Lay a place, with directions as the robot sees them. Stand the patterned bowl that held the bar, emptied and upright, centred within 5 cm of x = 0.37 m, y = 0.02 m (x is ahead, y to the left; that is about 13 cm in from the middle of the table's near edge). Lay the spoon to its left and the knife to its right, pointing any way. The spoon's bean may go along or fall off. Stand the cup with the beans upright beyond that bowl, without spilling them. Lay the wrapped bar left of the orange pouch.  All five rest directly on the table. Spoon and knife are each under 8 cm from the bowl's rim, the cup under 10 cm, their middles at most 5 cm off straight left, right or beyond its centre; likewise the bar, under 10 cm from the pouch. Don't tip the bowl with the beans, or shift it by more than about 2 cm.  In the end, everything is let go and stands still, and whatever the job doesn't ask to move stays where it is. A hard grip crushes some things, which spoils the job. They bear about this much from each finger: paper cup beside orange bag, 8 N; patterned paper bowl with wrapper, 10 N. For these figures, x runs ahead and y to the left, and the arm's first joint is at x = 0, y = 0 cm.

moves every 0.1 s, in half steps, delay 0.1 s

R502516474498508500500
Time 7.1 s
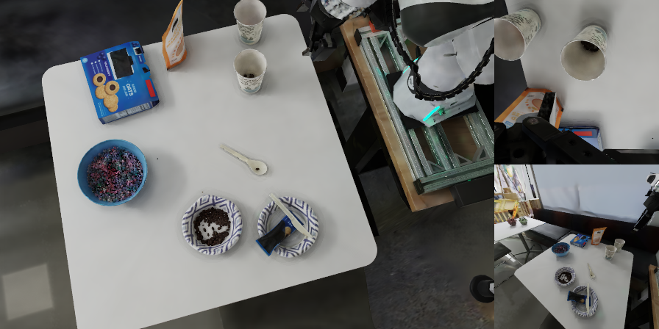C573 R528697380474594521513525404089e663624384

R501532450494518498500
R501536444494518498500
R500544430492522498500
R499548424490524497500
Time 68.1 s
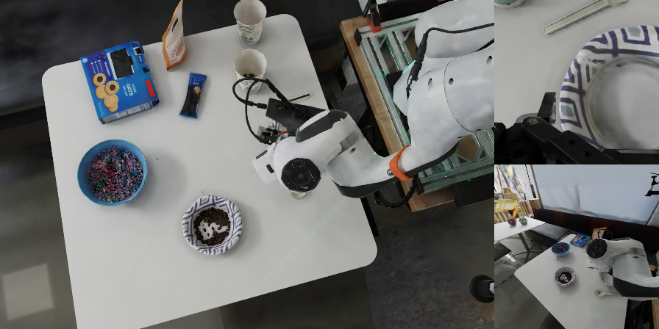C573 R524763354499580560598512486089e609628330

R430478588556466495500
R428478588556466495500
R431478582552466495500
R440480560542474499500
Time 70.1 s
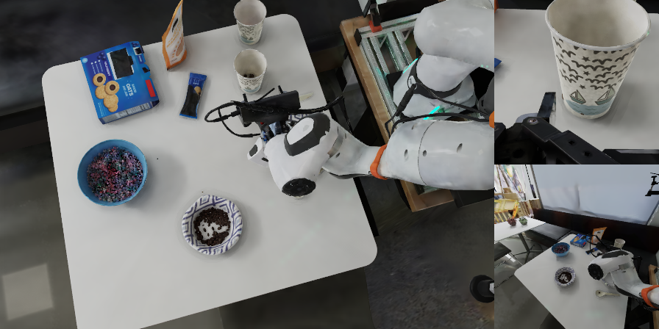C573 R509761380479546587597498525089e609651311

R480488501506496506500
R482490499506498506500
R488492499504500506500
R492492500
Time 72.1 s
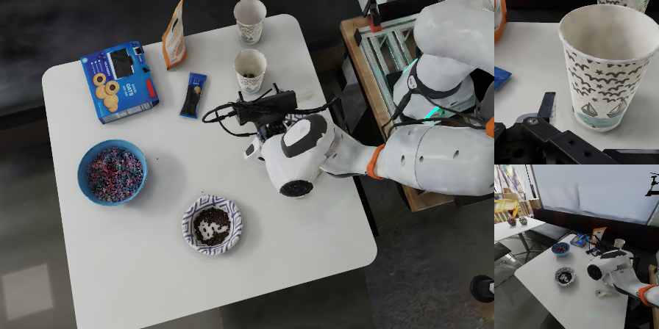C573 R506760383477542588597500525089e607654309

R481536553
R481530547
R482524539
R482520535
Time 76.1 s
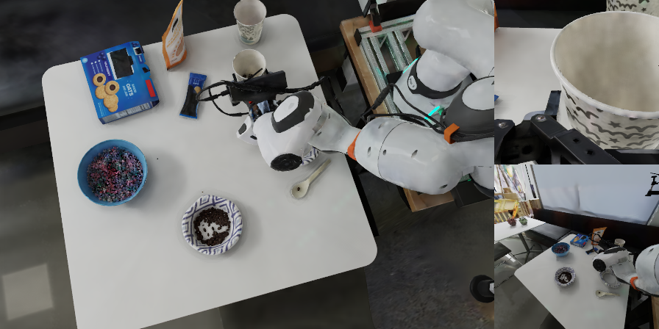C573 R501766397476542587597500526082e598661308

hold
R500486500
R500474500
R500448498
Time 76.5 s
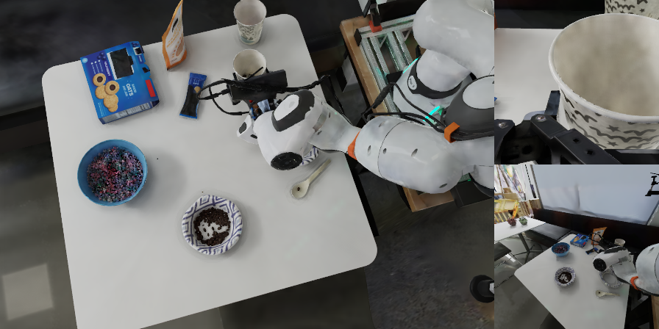C573 R501765398476543587597501526082e599660308

R502428496
R504422494
R510424495502498494500
R512446495504500492500
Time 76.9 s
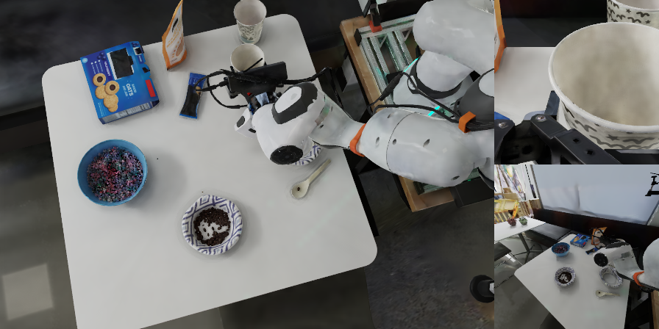C573 R500757398475543587596503526082e601656309

R512468495504500492500
R510484497504500494500
R506488498506498494500
R504488498506498494500
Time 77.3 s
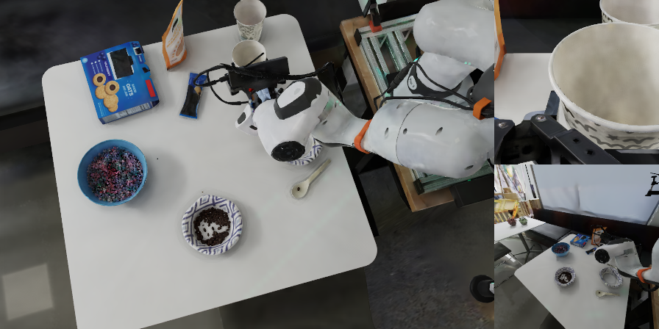C573 R501753397476544586597503525082e604652311

R502486498506498494500
R502488496506498496500
R500490496
R498494498
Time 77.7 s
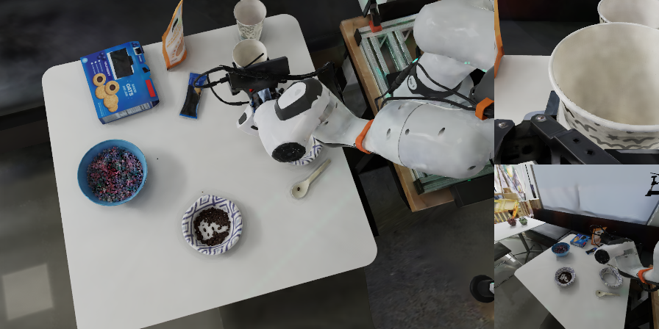C573 R501752397476543587597500526082e604651311

hold
hold
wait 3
R494502472
R492502441
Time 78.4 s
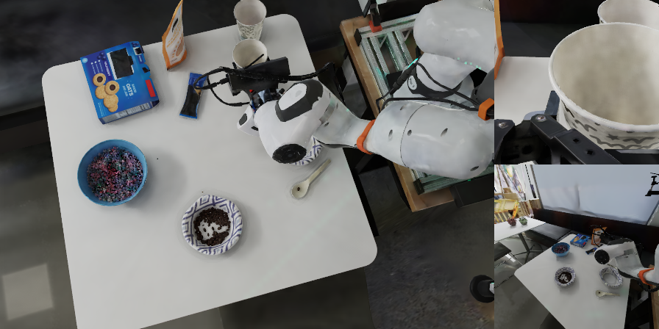C573 R501751397476542588596499526082e606651311

R492504437
R493508417
R498512410
R498514400496504502500
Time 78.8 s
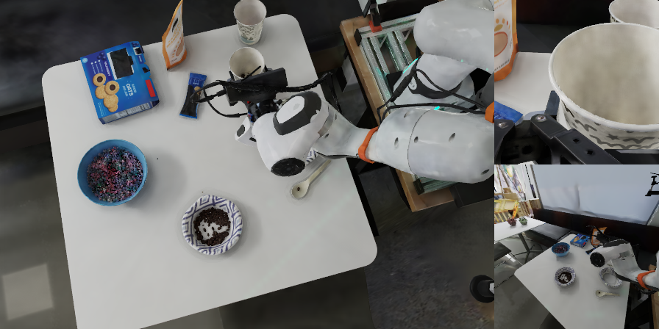C573 R499750389475540588596499528082e607651311

R499516418494506502500
R499516416494506502500
R499518414494506502500
R498518404494506500500
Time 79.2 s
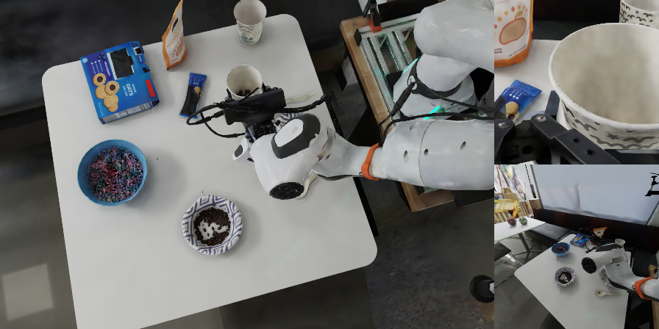C573 R498749375475540588596499528082e609651311

R501518418494504500500
R501518416494504500500
R501520412494504500500
R500520402496506500500
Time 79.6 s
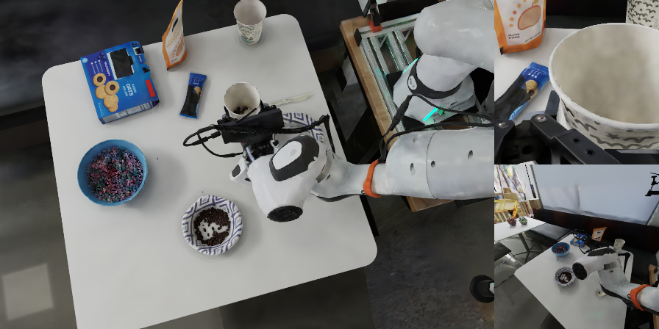C573 R496749363474541588596500528082e609651311

R501520418496506500500
R499536424496504500500
R496550436496504498500
R495558444
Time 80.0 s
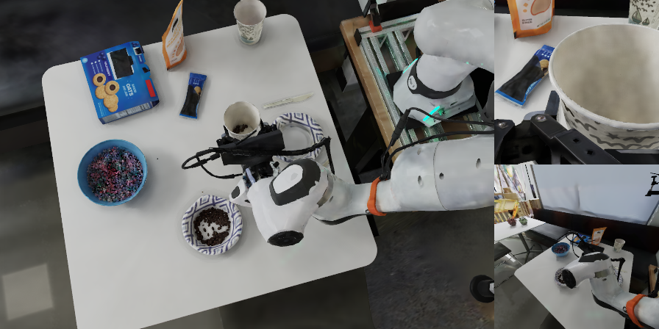C573 R496750351474542587596500528082e609653310

R494552460
R495556476
R497556486
R499558490
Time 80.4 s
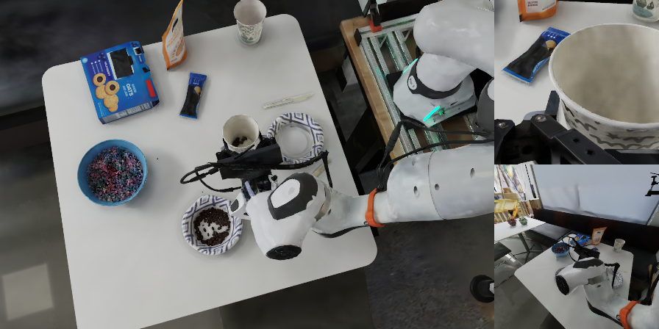C573 R496755346475542587596499529082e607656309

R500556492500506502500
R500550492498506502500
R503546488498506504500
R503544486498506504500
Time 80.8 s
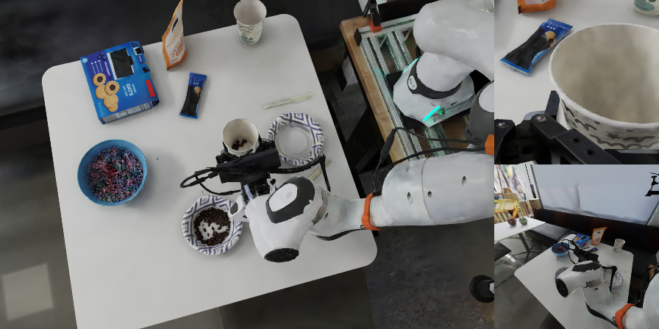C573 R495759346475542587596498528082e606659307

R505542482498506504500
R505542482498506504500
R505538486498506504500
R505534490498506504500
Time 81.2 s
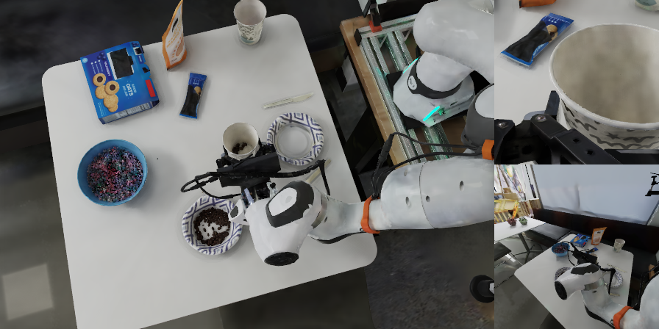C573 R496760344475542587596498529082e606660307

R504532494496506504500
R504530496496506504500
R504524498498506504500
R500516498
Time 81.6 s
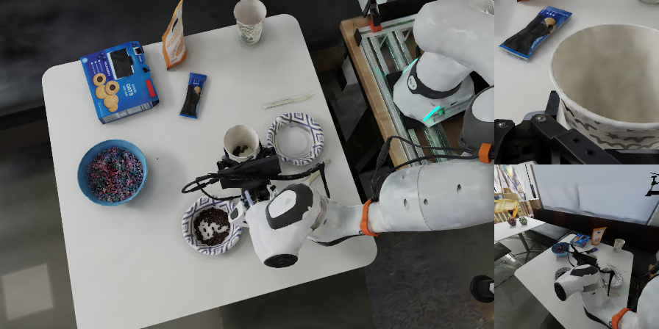C573 R496764344476543587596499527082e605662306

R500508498
hold
hold
hold
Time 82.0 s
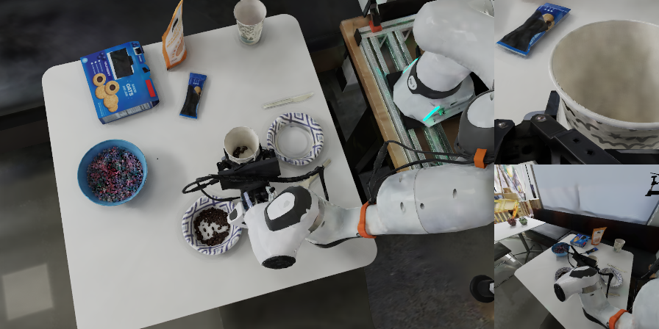C573 R496765344477542588597500526082e605664305

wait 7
R502498500498500500507
R502498500498500500507
R502498500498500500505
hold
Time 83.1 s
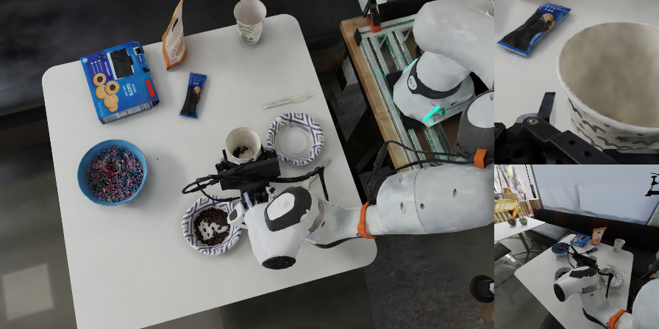C573 R496765343477542588597500526089e605664306

hold
hold
hold
hold
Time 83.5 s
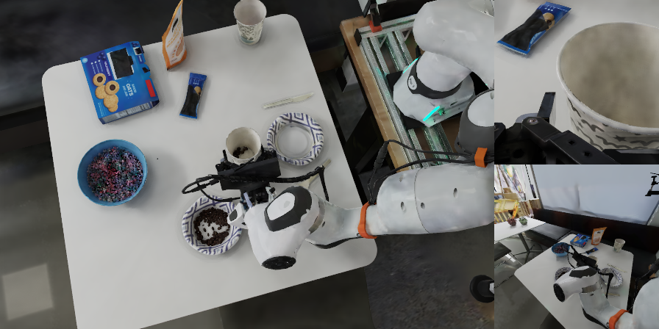C573 R496765343477543587597500526089e605663306

hold
hold
R505502478
R511506457
R516496429
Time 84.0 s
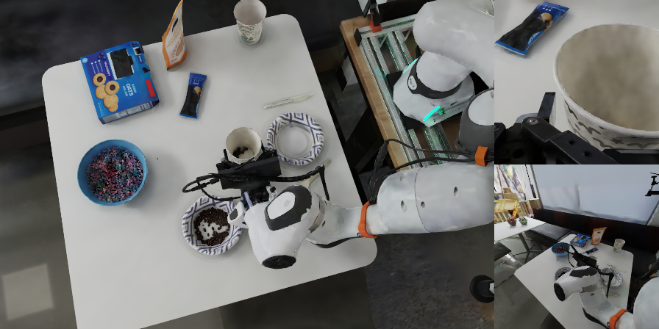C573 R497765343477543587597500526089e605663306

R523486411
R519486427
R518456431
R518430435
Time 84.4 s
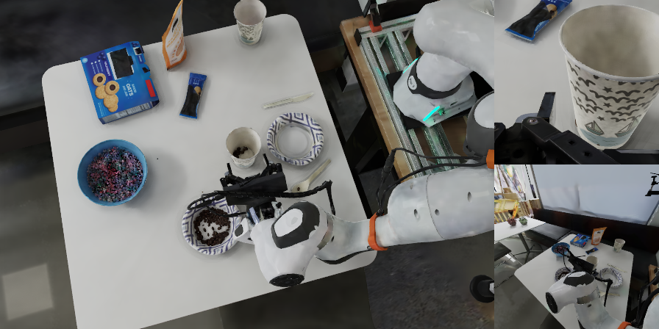C573 R500762332476543587596500527089e608662306

R516420441
R511418447
R506442464
R501464482504498496500
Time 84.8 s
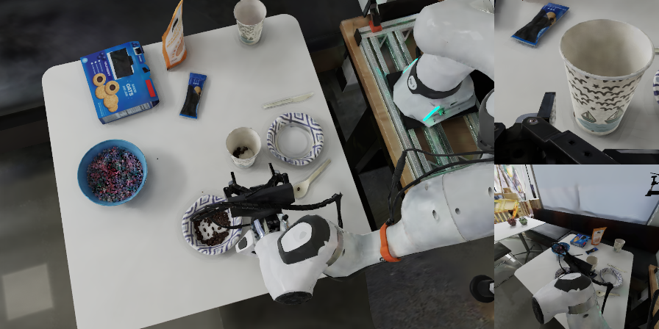C573 R502753325477544587597502525089e610659307

R496482494508496496500
R494488500508496496500e504514492
R492490500510494497500
R492490500508494496500
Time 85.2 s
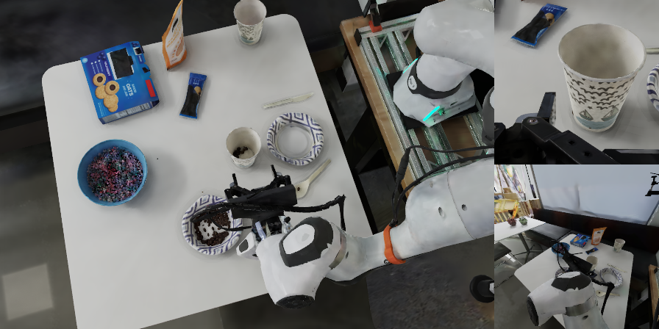C573 R503751323478545586597502524089e610657308

R492492498508496498500
R492492498508496500500
R492494498506498500500
R492498498
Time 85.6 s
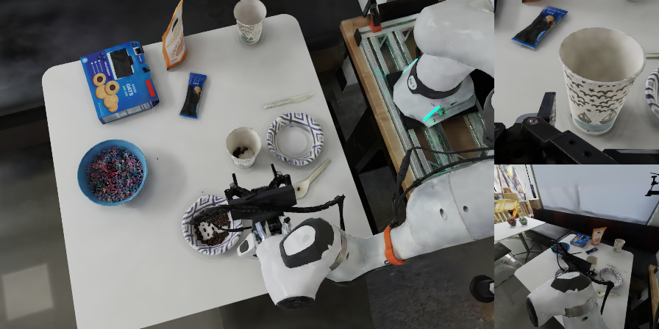C573 R502750323477544587597500526089e611658307

R494498500
R496500500
hold
hold
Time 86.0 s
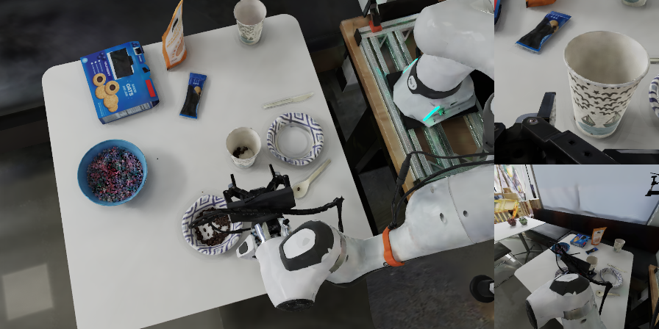C573 R502750323476542588597500526089e611659307

hold
hold
hold
hold
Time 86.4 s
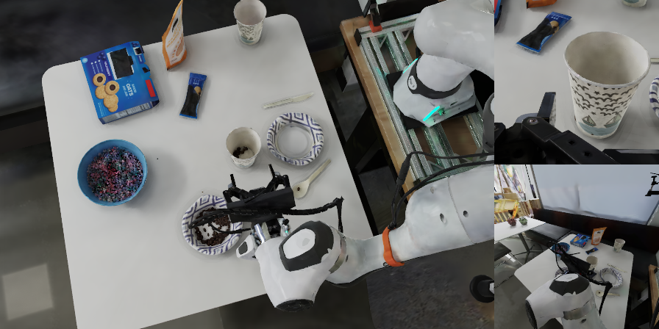C573 R502749323476542588597500526089e611659307

hold
hold
hold
hold
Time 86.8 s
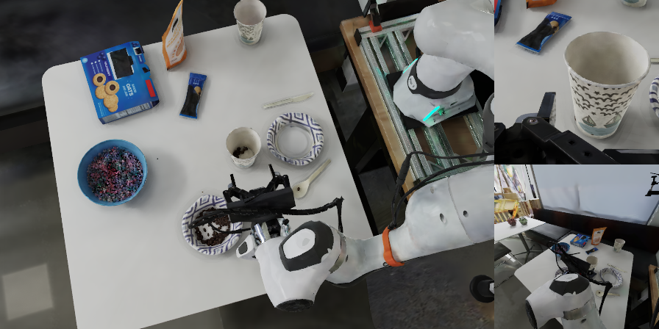C573 R501749323476542588597500526089e611659307

hold
hold
hold
hold
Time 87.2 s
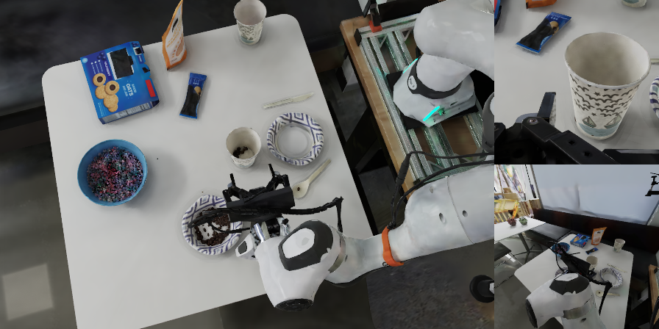C573 R501749323477542588597500526089e611659307

done
